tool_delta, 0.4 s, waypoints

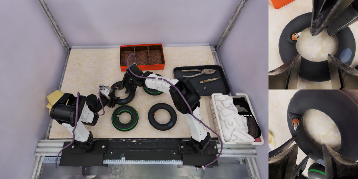R -104 913 505, -55 78 31, 78 60 -14, 46. L -157 925 471, 62 23 75, 77 -1 -64, 50. Camera 979, -3 88 48, 100 4 0

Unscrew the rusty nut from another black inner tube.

R523479486507509496499 L472512491496489495499
